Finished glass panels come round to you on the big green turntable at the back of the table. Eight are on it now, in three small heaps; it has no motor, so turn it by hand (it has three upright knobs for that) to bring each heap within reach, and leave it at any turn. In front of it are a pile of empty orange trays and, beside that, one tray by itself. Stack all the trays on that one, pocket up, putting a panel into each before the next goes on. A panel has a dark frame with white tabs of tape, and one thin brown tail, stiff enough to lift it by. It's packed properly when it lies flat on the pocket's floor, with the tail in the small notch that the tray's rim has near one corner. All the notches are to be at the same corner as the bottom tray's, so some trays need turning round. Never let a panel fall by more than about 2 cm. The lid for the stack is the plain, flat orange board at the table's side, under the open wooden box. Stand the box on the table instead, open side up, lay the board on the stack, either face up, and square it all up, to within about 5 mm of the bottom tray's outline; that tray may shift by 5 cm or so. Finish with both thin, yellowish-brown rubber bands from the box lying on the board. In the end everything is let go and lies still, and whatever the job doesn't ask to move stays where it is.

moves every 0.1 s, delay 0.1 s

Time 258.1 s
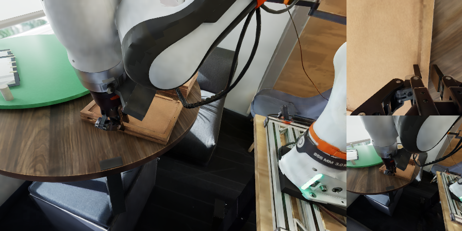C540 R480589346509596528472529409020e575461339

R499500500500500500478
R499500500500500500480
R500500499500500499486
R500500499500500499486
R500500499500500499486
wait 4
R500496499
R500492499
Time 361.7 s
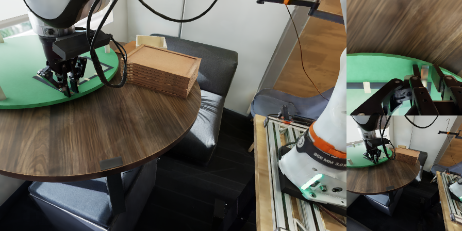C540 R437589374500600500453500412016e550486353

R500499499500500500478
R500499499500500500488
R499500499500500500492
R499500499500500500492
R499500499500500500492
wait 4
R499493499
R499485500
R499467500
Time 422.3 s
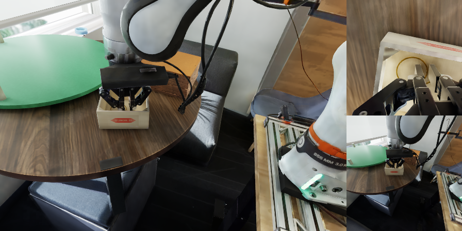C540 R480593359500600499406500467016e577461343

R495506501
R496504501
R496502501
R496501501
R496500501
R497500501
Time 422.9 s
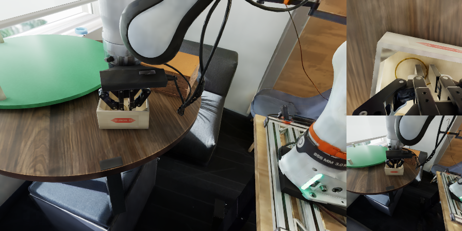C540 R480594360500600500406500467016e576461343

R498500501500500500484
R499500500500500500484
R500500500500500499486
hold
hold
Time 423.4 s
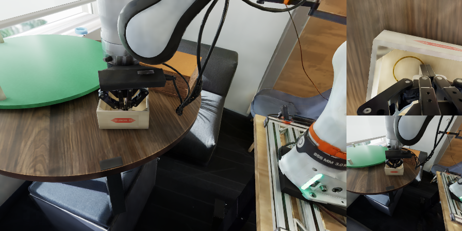C540 R479594360500600500406500467003e575461343

hold
hold
hold
hold
hold
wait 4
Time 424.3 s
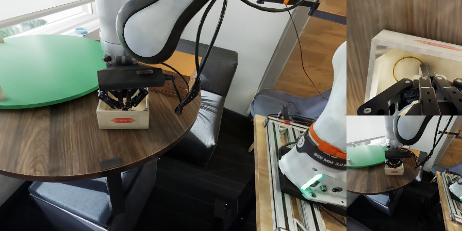C540 R479594360500600500406500467003e575461343

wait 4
R501494500
R501488500
R501475500
R500462500
R499450501
R500442501
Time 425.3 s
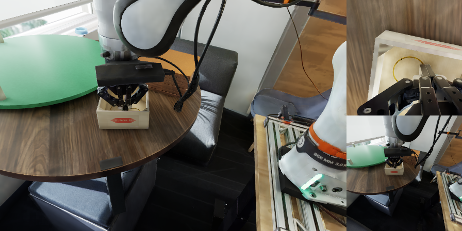C540 R479589359502600498406502467003e578460343

R501439502
R502439503502500502496
R504441507502501502496
R506443510503501502496
R514458528503501501496
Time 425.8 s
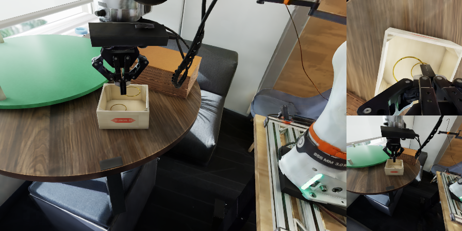C540 R479567359501600498406500466003e587456343

R522471545503501501496
R529485559
R533493566
R536497566
R537497563
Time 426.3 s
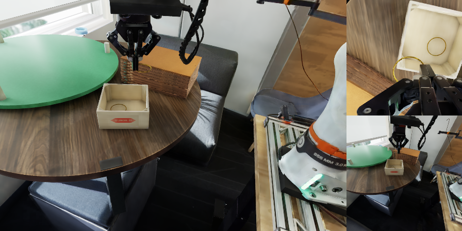C540 R488563381502600499405501468003e593454346

R536496560
R535495559501499502496
R534495559502499502496
R534495559502498502496
R532500555502498502496
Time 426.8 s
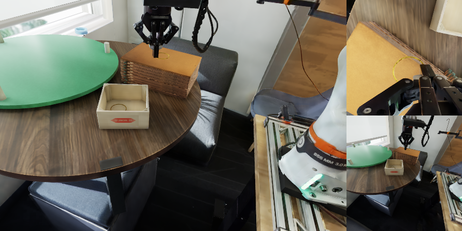C540 R498563402502600498405501469003e596454349

R529505551502498502496
R519514534502499502496
R509522519502499502496
R500524508502499503496
R495523503502499503496
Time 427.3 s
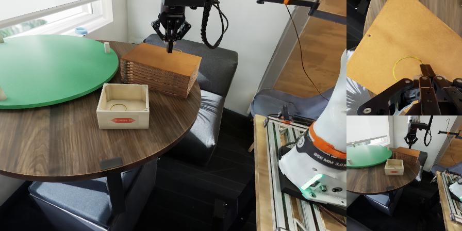C540 R507567414503600498405502468003e596454352

R494515503502499503496
R494507502502499504496
R493502502502499504496
R494500502501499505496
R494500502501499505496
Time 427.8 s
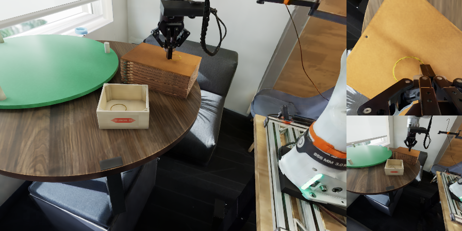C540 R507570414504600499406503467003e594455352

R494500502501499504496
R496500501501500503496
hold
hold
hold
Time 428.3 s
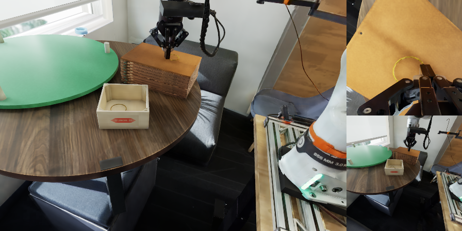C540 R505571415501600500406501467003e594455352

R501498499
R501498499
R501498499
R501498499
R501499499
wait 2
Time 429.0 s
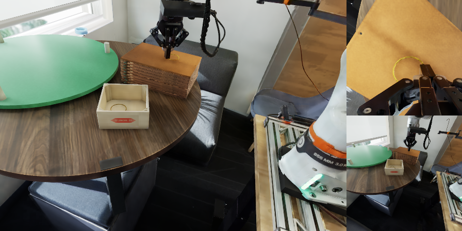C540 R505570415500600500406500467003e594454352

hold
hold
R500500500500500500514
R500500500500500500512
R500500500500500500512
hold
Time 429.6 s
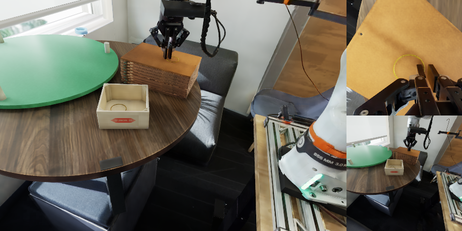C540 R505570415500600500406500467015e595454352

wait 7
R500494500
R500489500
R496483494
R493479487
R481483467
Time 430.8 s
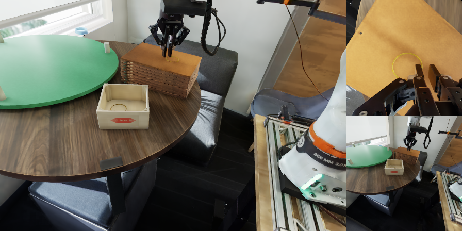C540 R504568414498600500406499467015e596454351

R470488451
R461493437
R456497431501501497500
R455498430501501497500
R455499433501502497500
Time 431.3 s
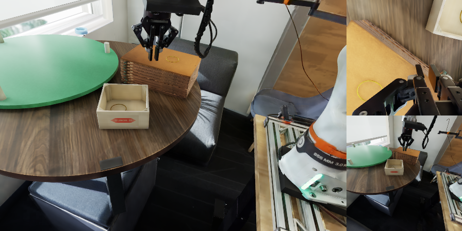C540 R491564390497600499407497465015e595454348

R456504440501502496500
R457510445501503496500
R468519465501503496500
R478525482501503496500
R487521497501503497500
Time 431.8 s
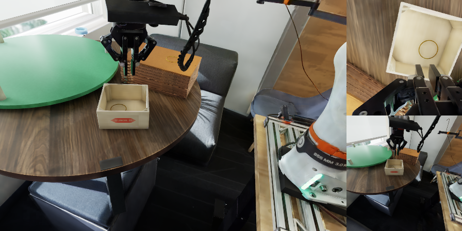C540 R480568368499600499407499464015e590455345

R490514505501503498500
R490507505501503499500
R490503505
R490503505
R491503505
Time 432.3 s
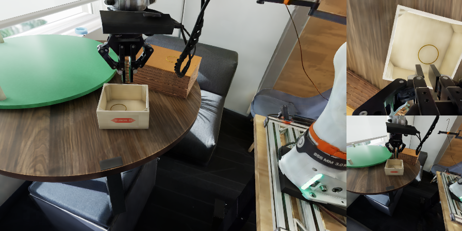C540 R479569369499600500406499465015e587456344

R492504504
R495504503
R497503501
hold
hold
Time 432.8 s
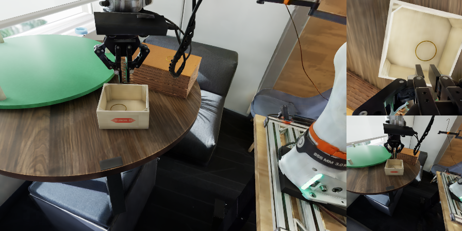C540 R477571370500600500406500467015e585457345

R502498499
R503498500
R503498500
R503498500
R503498500
R503498500
R503498500
R503498500
R503498500
R503499500
R502499500
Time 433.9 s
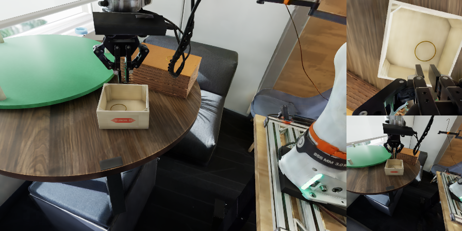C540 R477570369500600500406500467015e584457345

hold
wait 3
R501508500
R501514500
R501523500
R498530501
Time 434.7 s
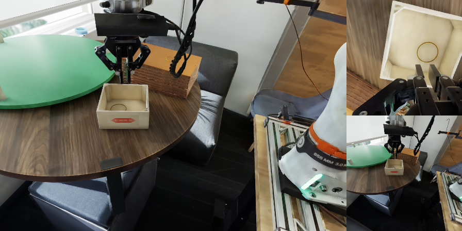C540 R479572369502600500406502466015e584457345

R494536502
R492540502
R491541502
R491541502
R491536502
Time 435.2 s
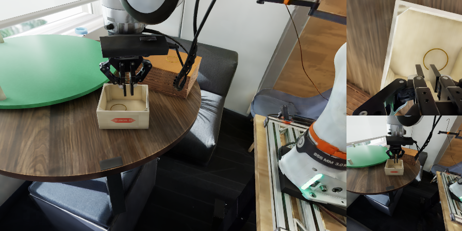C540 R480585369502600501406503466015e580459345

R491532501
R490522501499500503500
R490514500498500503500
R490509500498500503500
R490506500498500503500
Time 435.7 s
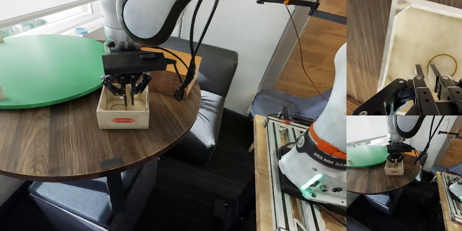C540 R480590370503600502406503466015e576461345

R490506500498500503500
R490506500498500503500
R492506500
R494505500
R496503500
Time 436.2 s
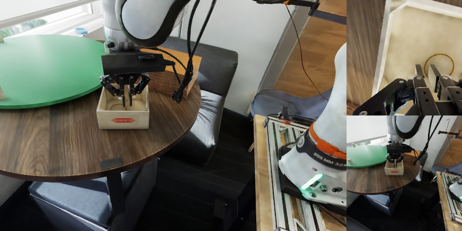C540 R478592370500600500406500466015e575461345

R497500500
R497499500
R498498500
hold
hold
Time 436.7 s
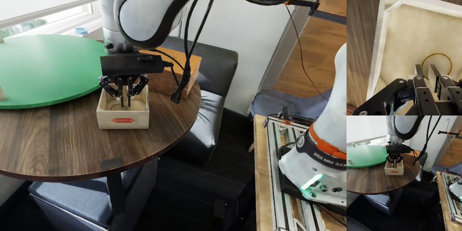C540 R477592370500600500406500466015e574462345

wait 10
R501503500
R501505500
R501506500
R500508500
R500509500
R499508501
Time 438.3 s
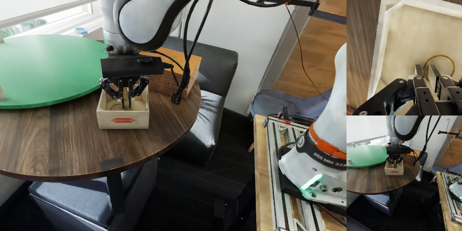C540 R478594369502600500406501466015e574462345

R498506501
R497503501
R496502501
R496502501
R496502501
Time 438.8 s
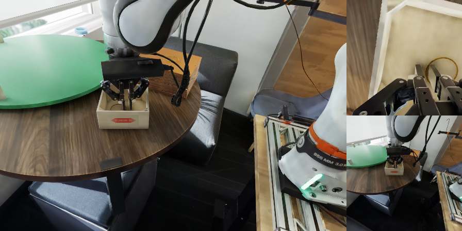C540 R478594369502600500406501466015e573463345

R497502501
R498502501
hold
hold
hold
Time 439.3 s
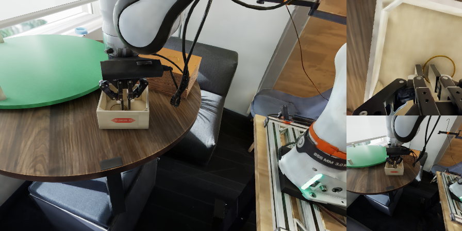C540 R477594370500600500406500466015e573463346

R501501500
R501500500
R501499500500500500484
R501500500500500500484
R502500500500500500486
R503499500
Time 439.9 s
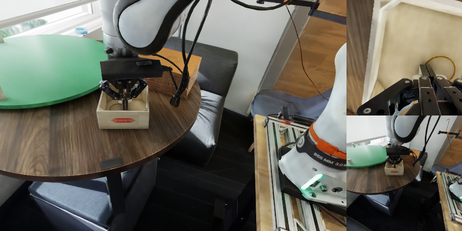C540 R477594370500600500406500466003e573463346

R503499500
R503499500
R503499500
R503499500
R503499500
R503499500
R503499500
R503499500
R503499500
R503499500
R503499500
R503499500
R503499500
R502499499
R502499499
R502493499
R501487499
R500473499
R499459499
R497446500
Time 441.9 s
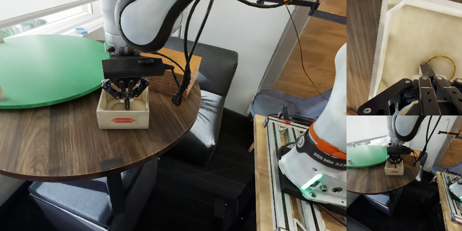C540 R479590369501600499406500466003e577461345

R496438501
R495435502
R495436504
R498441513
R501445522503501500496
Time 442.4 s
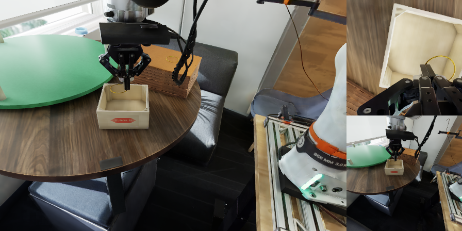C540 R479570369500600497406499466003e586456346

R508462541503501500496
R514476556
R519487567
R522493571
R522494570
